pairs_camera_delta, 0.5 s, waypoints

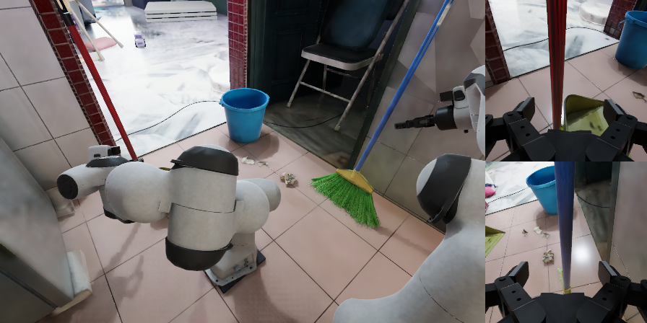R 578 -130 865, -52 5 85, 84 -15 52, 85. L -440 2 943, 5 -20 98, 99 -8 -7, 84. Camera 917, 0 -76 -65

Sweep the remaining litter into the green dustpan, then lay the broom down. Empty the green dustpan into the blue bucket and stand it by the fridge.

R: position x=+4 y=-3 z=+4 rotation rx=+0.9 ry=-0.8 rz=-0.1 | L: position x=-22 y=-4 z=-16 rotation rx=+2.4 ry=-3.1 rz=+0.6 grip=+1
